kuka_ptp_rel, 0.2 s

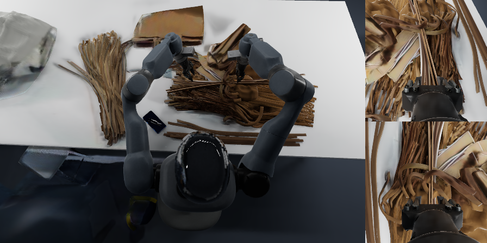R joints -119 -70 55 63 56 -12 -65, 607 -282 215, 1 -9 -100, 100 1 1, 46. L joints -38 -81 88 -39 -51 8 75, 634 -5 186, -9 -38 -92, -97 23 0, 46. Camera -22 38 1215, 33 2 -95, 1 -100 -2

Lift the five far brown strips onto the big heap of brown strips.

R: PTP_REL {A1 4.85, A2 1.87, A3 0.79, A4 4.81, A5 -1.00, A6 -1.91, A7 -1.46}
R: GRIP(46.5)
L: PTP_REL {A1 -2.97, A2 5.37, A3 -3.50, A4 -7.69, A5 2.91, A6 3.42, A7 0.71}
L: GRIP(46.0)
